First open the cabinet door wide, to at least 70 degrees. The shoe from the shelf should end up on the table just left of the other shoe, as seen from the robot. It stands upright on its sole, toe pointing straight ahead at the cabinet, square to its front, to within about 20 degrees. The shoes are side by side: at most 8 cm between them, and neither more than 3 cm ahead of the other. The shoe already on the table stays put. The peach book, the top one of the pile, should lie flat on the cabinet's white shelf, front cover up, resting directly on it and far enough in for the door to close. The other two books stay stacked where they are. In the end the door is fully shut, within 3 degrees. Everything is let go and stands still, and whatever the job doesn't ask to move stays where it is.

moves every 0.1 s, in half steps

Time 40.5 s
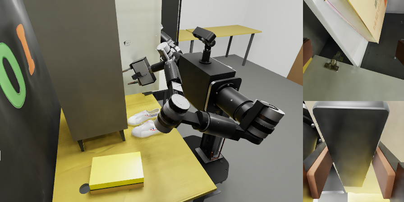C534 R504587571525557422405500469031e500602687 L459621487416545531458410516074e519596380

R506500489500502500500 L527490476
R509500475500510500500 L554480455501494498500
R513500462500514500500 L574474434499492497500
R518502449500520500500 L577470425499492497500
R520502437499524502500 L574472420499488497500
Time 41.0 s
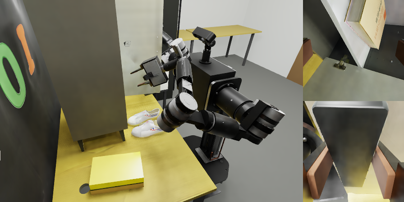C534 R507586561515556419402500482030e500597685 L476615471415547524454412514074e523589371

R517500421501528503500 L569476412499482496500
R516500410502532501500 L564478408499480496500
R509502406502534501500 L557480403499478496500e517484468
R504502404501534503500 L552482398499474496500e514490471
R497502404501534503500 L552486399499474496500
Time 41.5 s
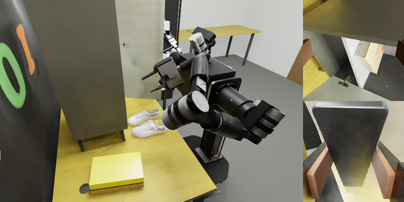C534 R509587537489557418401500513030e503574673 L492611444415552504448414503074e529582362

R491502404501534503500 L550484403499474496500
R484502406502536501500 L536488428501482498500
R478502405502536501500e574384407 L522492455501490498500e505502487
R471502407499534502500e584394398 L512496479501494498500e494508498
R466502410501534503500 L503500497
